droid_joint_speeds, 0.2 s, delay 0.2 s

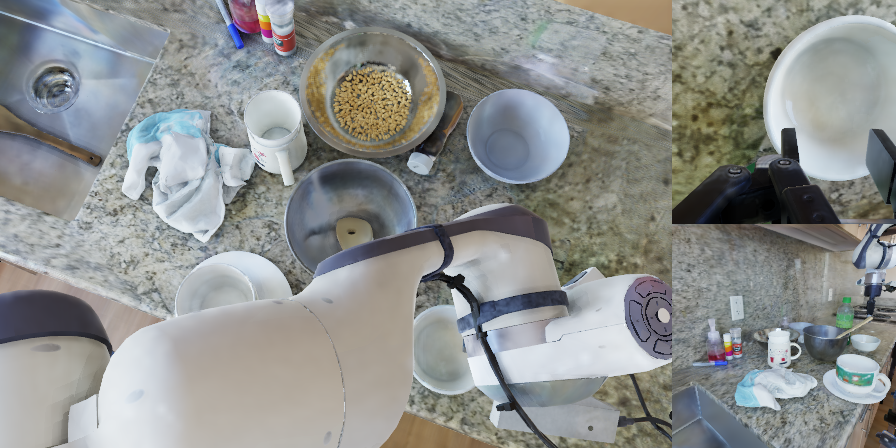R joints -20 21 -30 -111 16 120 -73, 394 -415 315, -6 15 -99, -23 96 16, 40. Camera 256 -247 1145, 26 10 -96, 36 -93 0

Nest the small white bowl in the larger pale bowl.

[-0.04, 0.08, 0.03, 0.02, 0.03, 0.06, -0.04, 0.55]
